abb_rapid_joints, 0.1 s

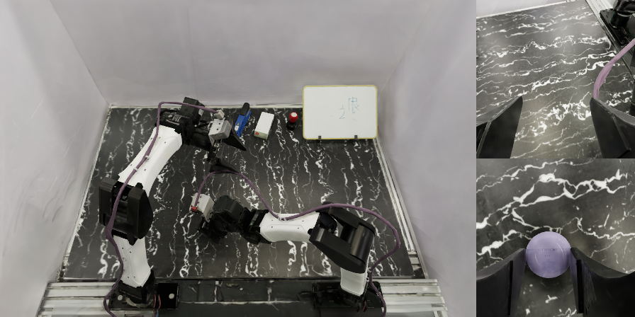R joints 62 109 58 13 -6 -4, 208 125 42, 27 74 -61, 94 -34 0, 50. L joints -19 112 103 -60 76 68, 337 20 249, -24 -95 -22, -97 25 -1, 79. Camera -123 31 975, 53 -1 -84, -1 -100 0
T_ROB_R: MoveAbsJ [62.1,108.9,57.8,13.1,-5.8,-4.2], vmax, fine, tool0;
T_ROB_R: g_MoveTo 49.6;
T_ROB_L: MoveAbsJ [-19.4,112.0,103.3,-59.8,75.8,68.2], vmax, fine, tool0;
T_ROB_L: g_MoveTo 79.2;

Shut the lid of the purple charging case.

T_ROB_R: g_MoveTo 41.9;
T_ROB_L: g_MoveTo 80.3;
